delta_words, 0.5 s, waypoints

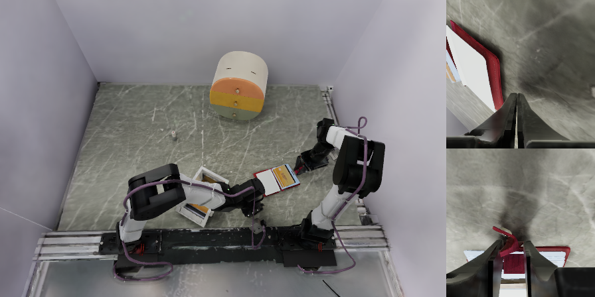R 351 925 456, -8 100 -4, 36 -1 -93, 20. L 163 920 354, 59 77 24, -71 64 -28, 0. Camera 938, 4 86 51, 100 -4 0

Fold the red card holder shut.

R left 4 near 1 tipleft 1 close 5 L open 1
